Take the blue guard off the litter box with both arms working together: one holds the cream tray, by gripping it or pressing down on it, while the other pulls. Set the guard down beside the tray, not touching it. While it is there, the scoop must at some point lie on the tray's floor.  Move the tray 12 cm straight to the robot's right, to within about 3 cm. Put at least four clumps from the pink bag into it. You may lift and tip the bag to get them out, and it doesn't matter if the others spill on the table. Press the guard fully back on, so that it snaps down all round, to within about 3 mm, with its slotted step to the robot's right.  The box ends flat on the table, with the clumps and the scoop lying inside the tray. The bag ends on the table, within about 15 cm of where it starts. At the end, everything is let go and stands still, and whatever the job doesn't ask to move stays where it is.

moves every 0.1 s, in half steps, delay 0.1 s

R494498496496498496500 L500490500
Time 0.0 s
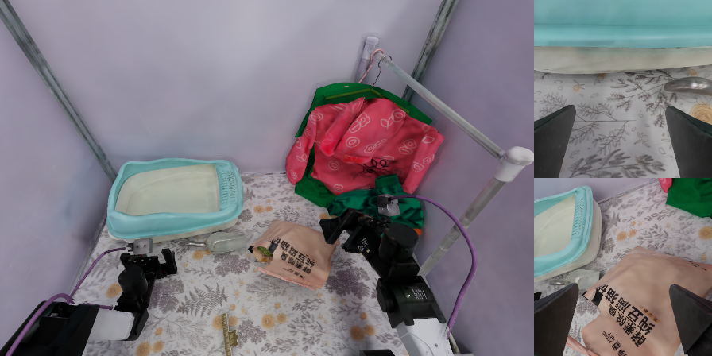C548 R542649339471527592586549513087 L406702343488524597599497513087

R487496489491496491500 L502480502
R473494478483494487500 L502460504498502500500
R460484471481490481500 L503436508500504500500
R449490460478490476500 L505412514498504500500
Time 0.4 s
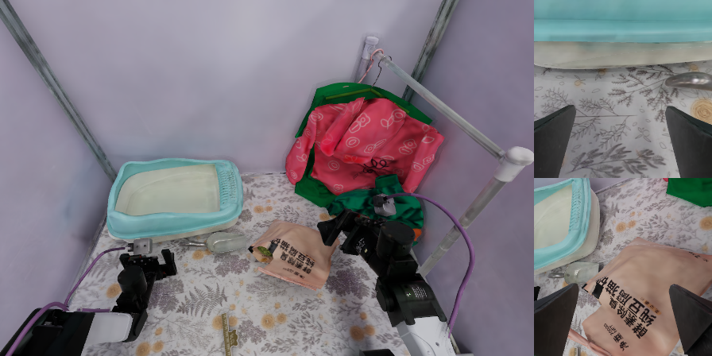C548 R539649337469533589587548513087 L406701342488526596599497513087

R447504452474492472500 L507404518494506500500
R449520449474496472494 L509410517486506501500
R457528451476498474494 L511420513480508503500
R476524462481504479500 L508448507480506503500
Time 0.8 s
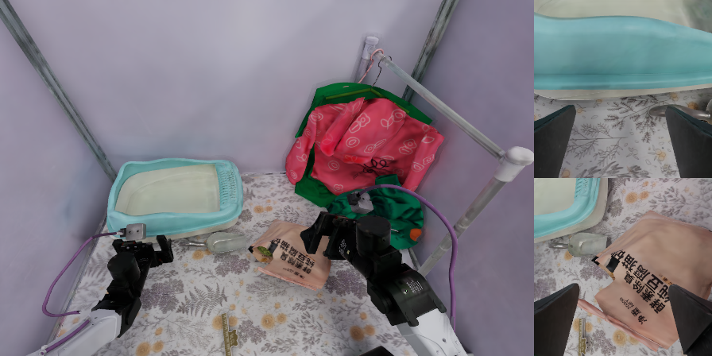C548 R528649330464546582590540517084 L408683346491523597599495510087

R480518469485508483500 L513450509478508505482
R476514470487508485500 L519446515478508505482
R472508472491506489500 L523434522482510505487
R468512470489506489500 L530430534482512503474
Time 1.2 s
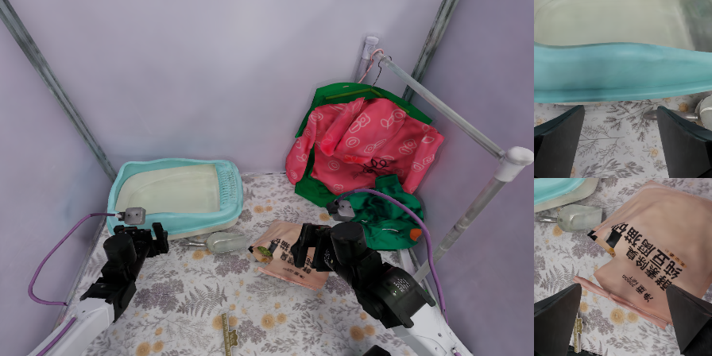C548 R521654324467556576593532517082 L409674349493531595600497509070

R466514468489506489500 L538448539476514504474
R470508474493506491500 L534470532476512504482
R466514470491506489494 L539480541476514504480
R462516467491508489494 L543488547476514504481
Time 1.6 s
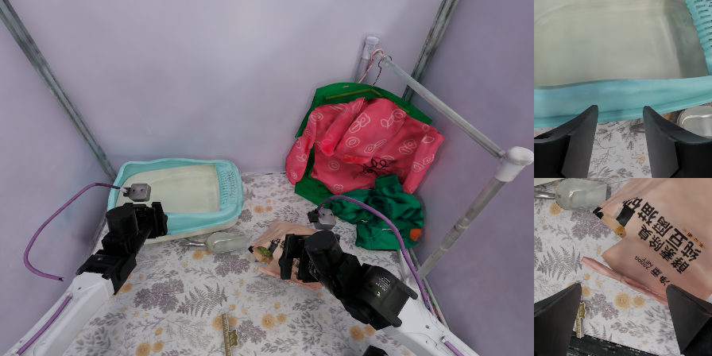C548 R514658318468563571594528518081 L414665356497539592600498504042

R451520461489504487494 L548494563478514503471
R447526456489504487500 L551504570480514503483
R451530459489506487500 L548516567482514503484
R453530459491506487500 L543518569484512503495
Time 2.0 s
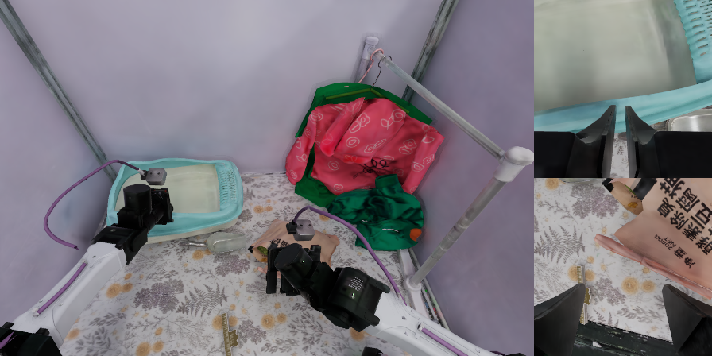C548 R506662312470569566595524519075 L420665365502548588600499499010

R453530461491506487500 L541518571486512501493
R451532461491506487500 L541518573488512501500
R451534461491506487495 L539518575490512501500
R451536461491504487495 L537520575490512501500
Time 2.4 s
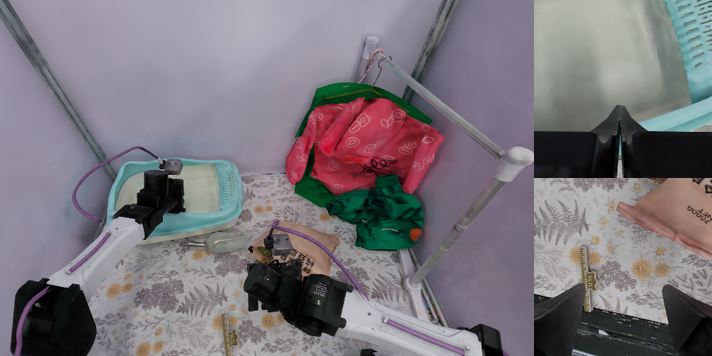C548 R495670303474577559596517520074 L427672378506557582600499494000

R453538461491504487500 L535520575492512501500
R450538463491502487500 L535520577492512501500
R450540463489502487500 L533518576492512501500
R451544461489500487500 L533518578490512501500
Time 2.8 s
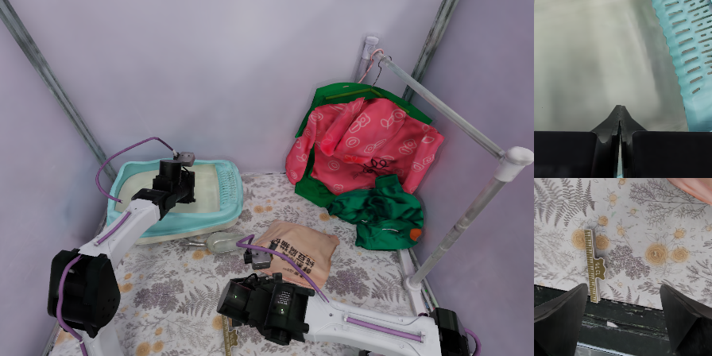C548 R488677297478582553597513520070 L431677388509561578600498491000

R453550459485498485500 L529516572490512501500
R455554455483496485500 L526516564490510501500
R459556457481496485500 L519514543490508503500
R466552462483496485500 L514508529492508503500
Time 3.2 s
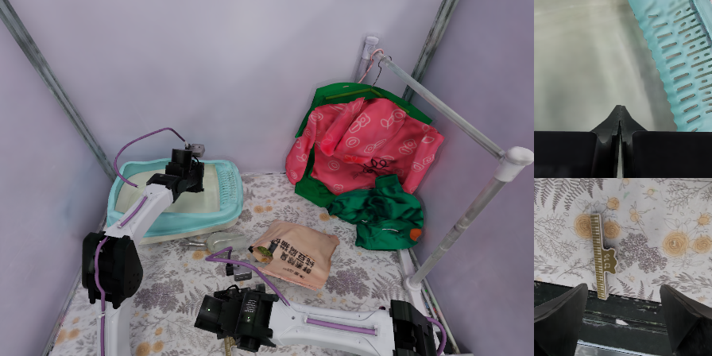C548 R479688291484587546597506522070 L435682403512565575599498487000

R474540468485496489500 L509502517494506502500
R478532472487496491500 L506494506498506502500
R482526477489496491500 L504492502
R483522479490496493500 L504490500
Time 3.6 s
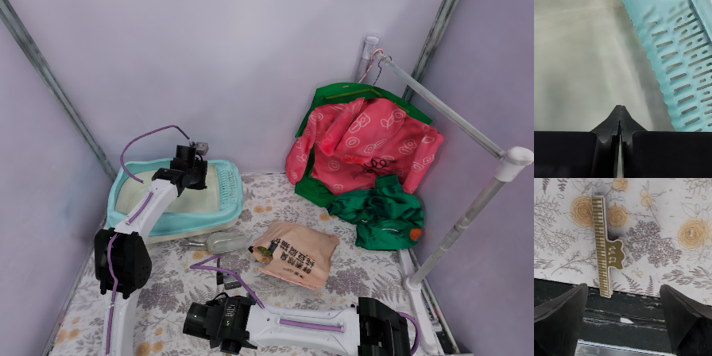C548 R475695287489591539597502523070 L436684406512568573599498485000

R485520481492496493500 L504488502
R489514483494496494500 L506488502
R489512485494496496500 L504488502
R489512487494496496500 L504488504
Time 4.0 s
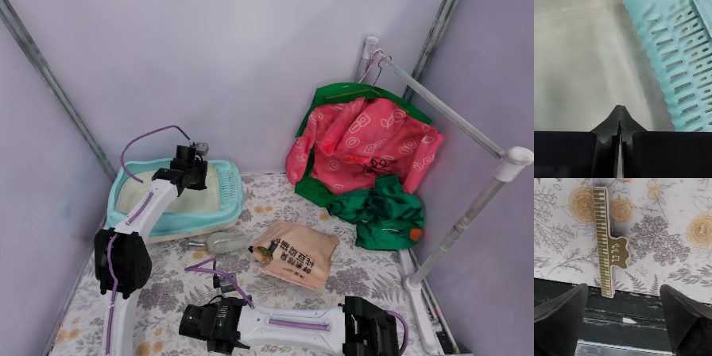C548 R474699286491593535597500524070 L437685405512568572599498485000

R491512487494496496500 L504488504
R491514487494496494500 L504492504
R491508489496496496500
R493502491
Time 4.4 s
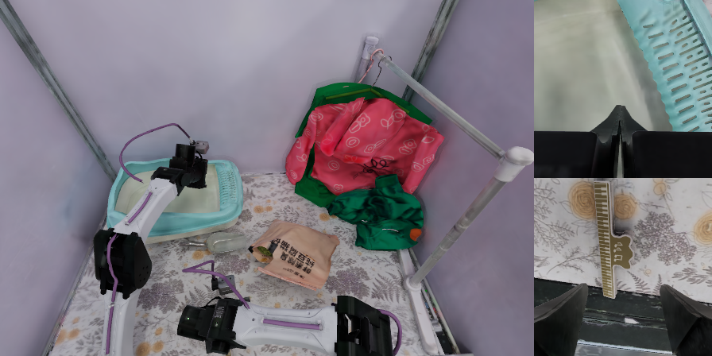C548 R473702285493594533597499524070 L437683406513567573599498483000

R494498494
R496496494
R496496496
R498496496
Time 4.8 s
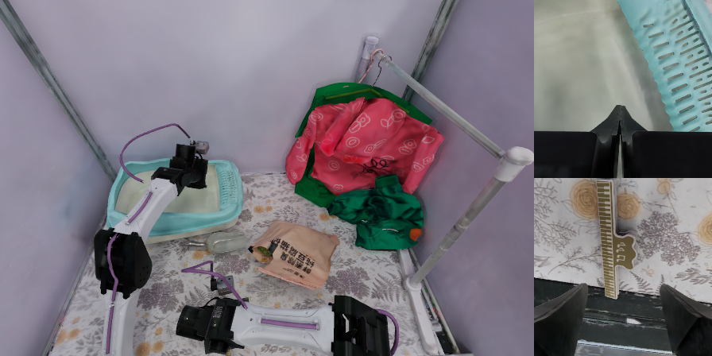C548 R472702285492594532597500524070 L437683406513567573599498483000

R502498496
R504502496
R506502498
R506502498
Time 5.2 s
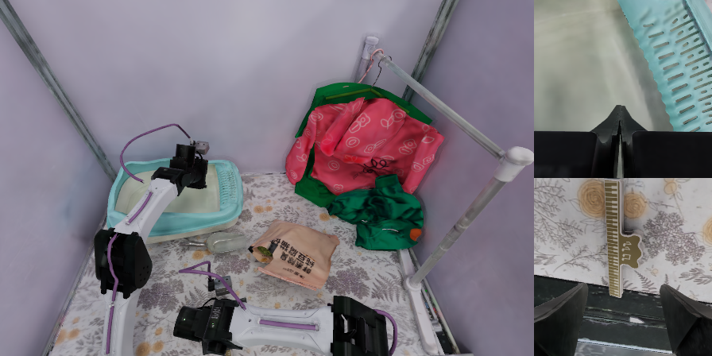C548 R471702284491594532597500525070 L437683406513567573599498483000

R504500500
hold
hold
hold
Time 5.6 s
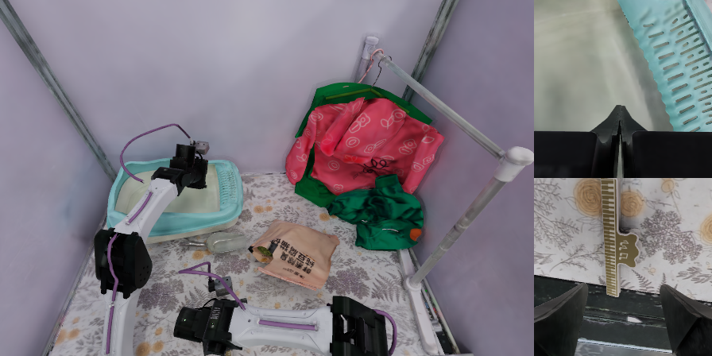C548 R472702284493595532597499526070 L437683406513567573599498483000

hold
R498510502 L500506502504500498500
R498520504 L502512506508500499500
R495540508 L503526510514500497500
R497558510500502498500 L505532514522500495500
R499576512 L511524523535500492500
R499582514500504500500 L514502533547500489500
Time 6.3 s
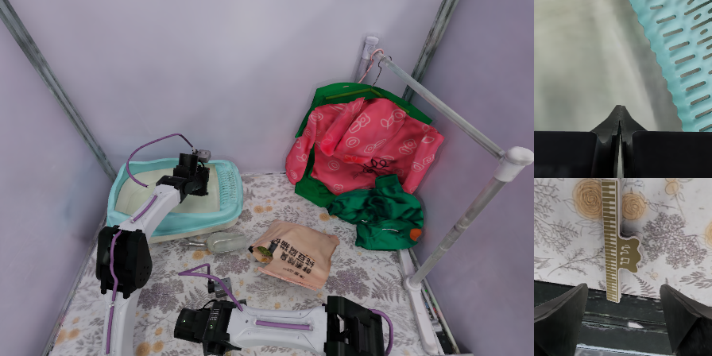C548 R471706284493595532596498526070 L437696405513568572599499483000

R497574514 L525472542553502490500
R495564514502504504500 L531450548555504488500
R493546512502504506500 L543436547549504489500
R495538512502504504500 L547444539539506491500
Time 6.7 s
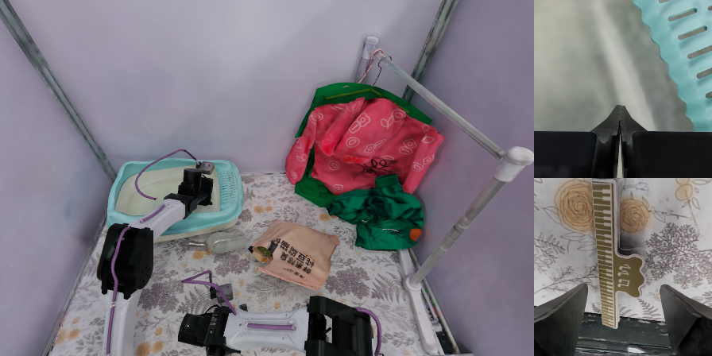C548 R471716284495595531596497526070 L439705408516559579598498481000

R499526512 L552458528526506494500
R501518510 L555476520516506495500
R507514511 L557486516510506497500
R509512509 L561490516508508497500
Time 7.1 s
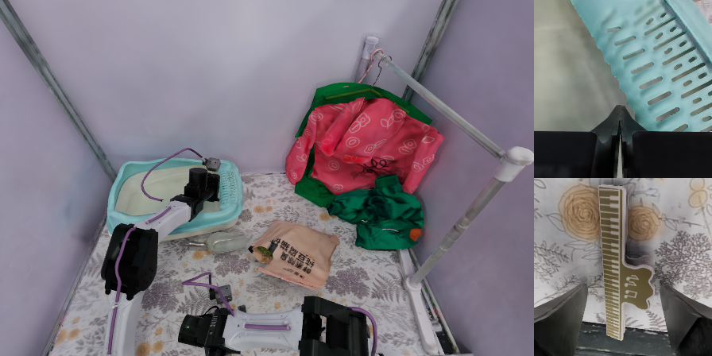C548 R470718284493595532596498526070 L446700411521550584597498477000

R509512509500504500460 L567490511506510496500
R509512509500504500460 L582490505504512496500
R509510509500504500460 L594492500504514496500
R512510507500504498472 L598494497502516496500
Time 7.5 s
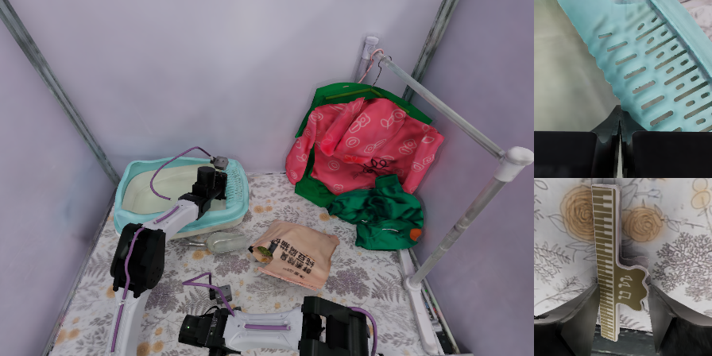C548 R469719285492595532597499526046 L455699414524547585596499474000

R512510507500504498472 L599496495502516496500
R512510507500504498472 L593498494500516496500
R512496507 L589500494498514496500
R512484507 L589502492498514498500
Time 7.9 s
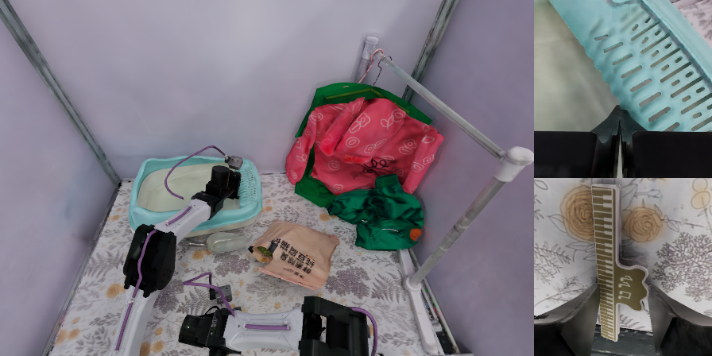C548 R470719285492595532597499526046 L468699414529546584594500467000

R519468509500500498490 L581502491498514498500
R525452512500496498490 L575504489498514498500
R541442517500490500490 L555504490498510498500
R553436518500482502490 L537504488498508498500
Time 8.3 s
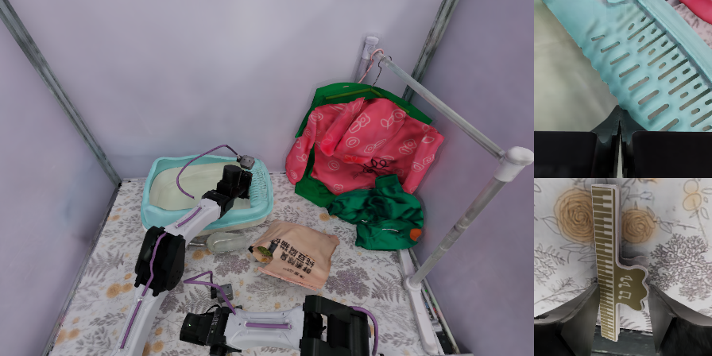C548 R471718286494595532596498526046 L478698414534546582593500462000

R565450518500476502490 L511502487498504498500
R569470517500470502490 L491500485498502496500
R559496512500470502490 L467498480496498498500
R544510509500472504490 L445490476496494498500
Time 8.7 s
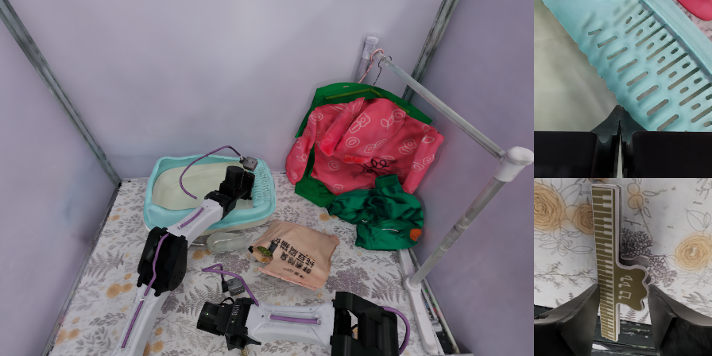C548 R481713288493595531594496533046 L480700414535547581592499461000

R514514507499480510490 L431458479498490498500
R494514506499486512490 L417422488500486496500
R482508505501490514490 L406426490490482499500
R478502505501494514490 L403448481478482505500
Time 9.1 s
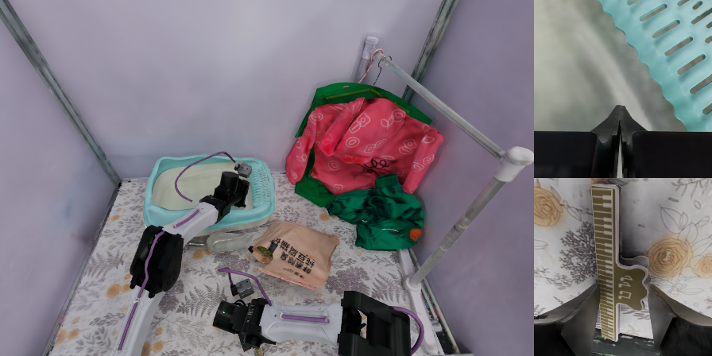C548 R489718289493595530590494543046 L472706409531555578593499464000

R482498503499496512490 L408474468463482510500
R484498503499498510490 L414482462457482511500
R484498501499500510520 L420492463457484511500
R484496501499500508520 L420522461455484511500
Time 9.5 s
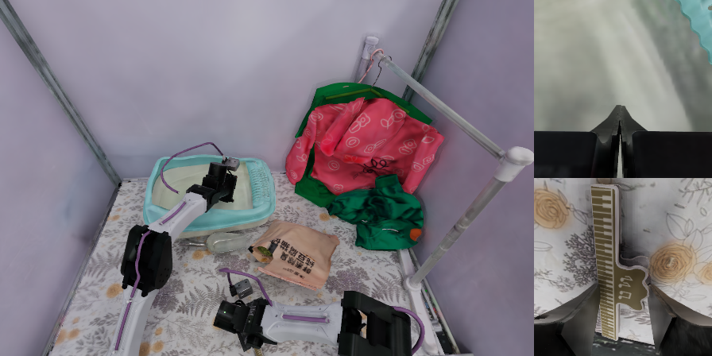C548 R488719289491595530589495545046 L460700407523565572596499470000

R486496501499500508519 L423566459453486511500
R488498499499500508500 L427596457453488513500
R492486499 L440592462461492509500
R496472500 L456568471472496506500
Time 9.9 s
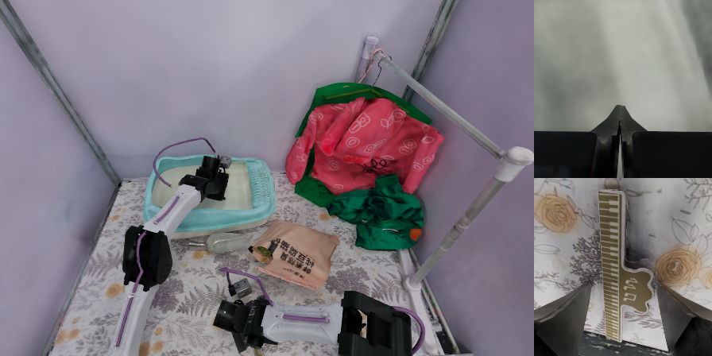C548 R487719290488595530589497545065 L451705405516577561597499476000

R498442500500498504500 L471532482484498503500
R498414502502496504500 L482508493492498499500
R495386508505490508500 L486500495
R493374512507486513500 L488500497
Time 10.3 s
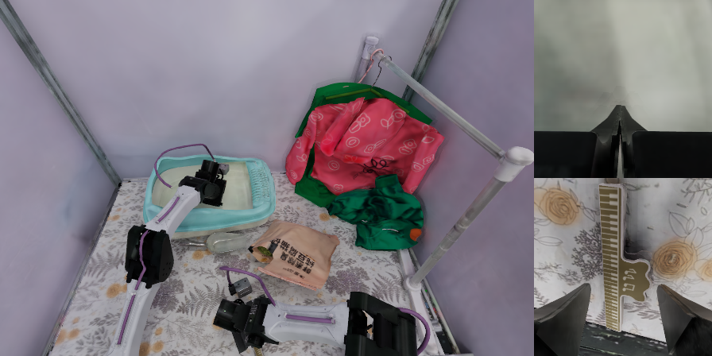C548 R487714289487595530589498546065 L448710402514582555597499477000

R503386512507484509500 L486504495
R511392513508480507500 L486504497
R511394515510476507500 L486504497
R511390517511474509500 L490504497
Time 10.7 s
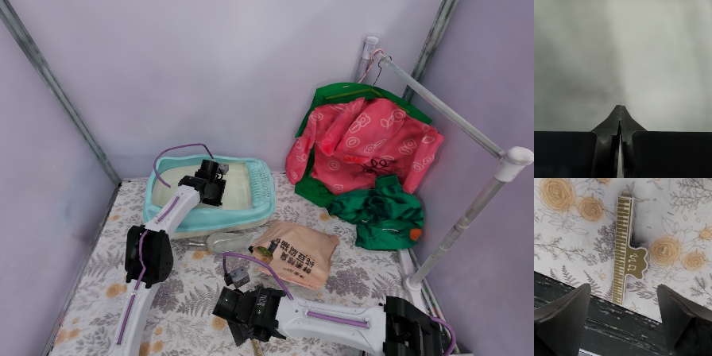C548 R485700291479592532586502550065 L448710402514583554597498477000

R509412513509478509500 L496502498
R509412519509476511500
R511412523511474511500 L502502498
R508402529513470513500 L502502498
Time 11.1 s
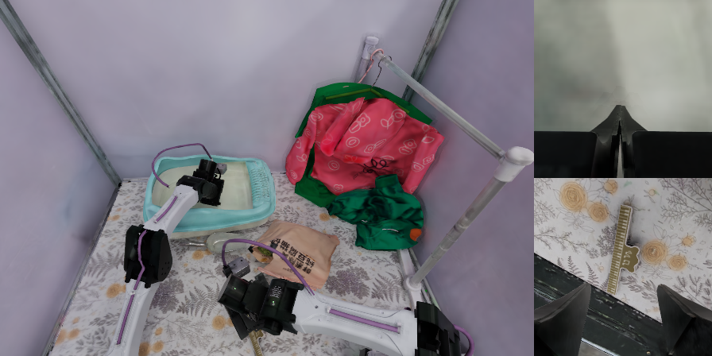C548 R486688294471590533580504560065 L446711402514583554598498478000

R506392534517466519500 L502502498
R507390539519462521500
R508408535517464517500
R507412543517460519500
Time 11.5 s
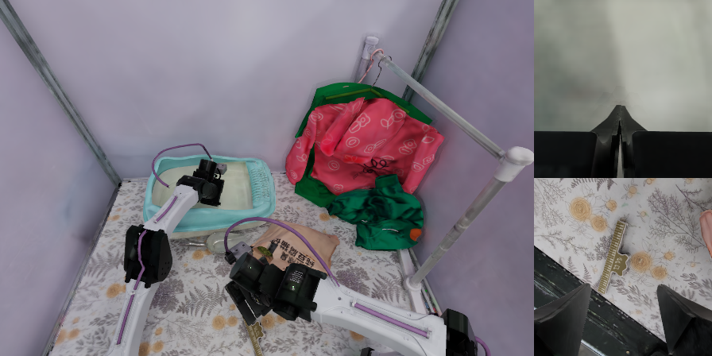C548 R488675301460585535572506569065 L446711402514583554598498478000

R505416548519454521500
R503430540517462519500
R497430546520458523500
R489428551524452530500
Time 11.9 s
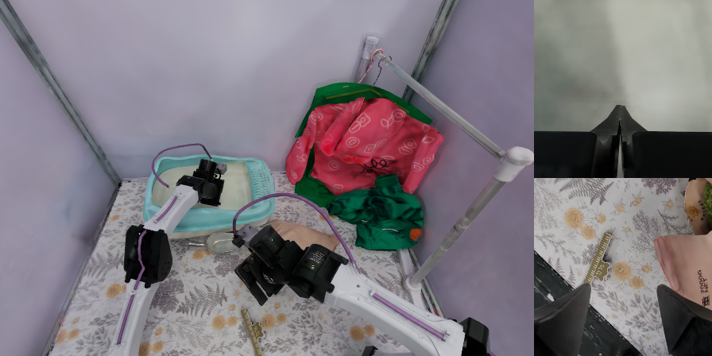C548 R492669309451581533562506578065 L446711402514583554598498478000

R485430569526448534500
R486432585530448536500
R476444585532444536500
R468458584530440536500
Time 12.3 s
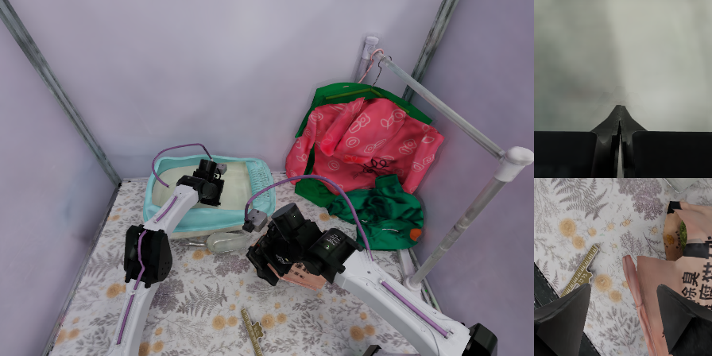C548 R494664320438573529548507587065 L446711402514583554598498478000

R464472584530442534500
R462474584530442534500
R458476581532444536500
R457478579532446536500
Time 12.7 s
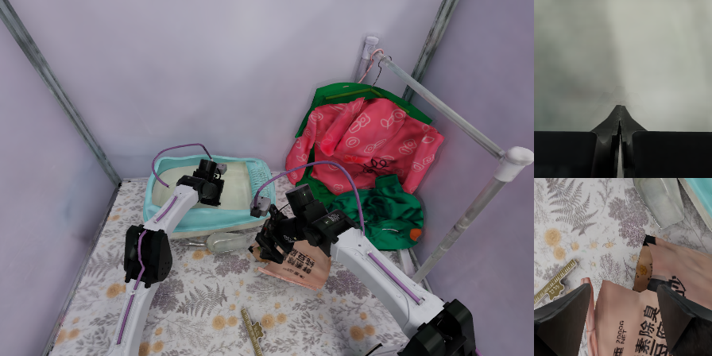C548 R493667334425564519529505596065 L446711402514583554598498478000

R455484579532448536500
R455488577530450534500
R453490575530452534500
R453494573530454534500
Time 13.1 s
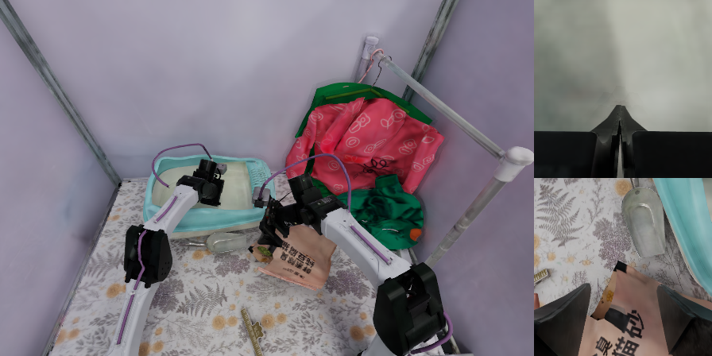C548 R489671347416553508510500600065 L446711402514583554598498478000

R454496565528458532500
R456494557524462530500
R461488543520468525500
R466482534518472523500
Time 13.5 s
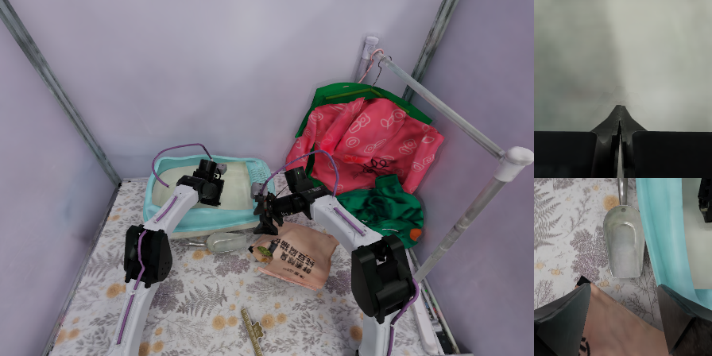C548 R484677358410544499494491599065 L446711402514583554598498478000

R472482524515476521500
R477482518511478519500
R481486515507482515500
R485488509503484512500
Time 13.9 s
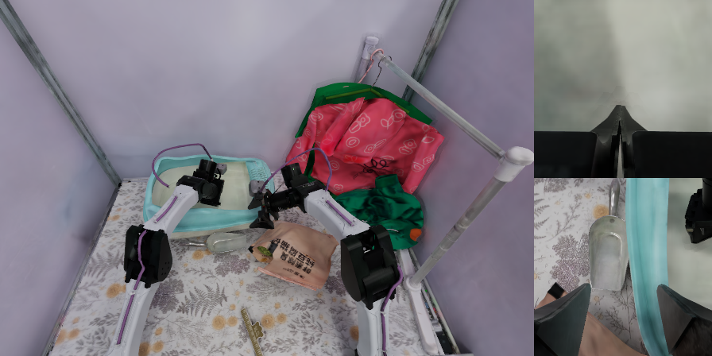C548 R481678363408538494487484598065 L446711402514583554598498478000

R486488505501486512500
R488488503501486512500
R488488503501488512500
R488488505501488512500
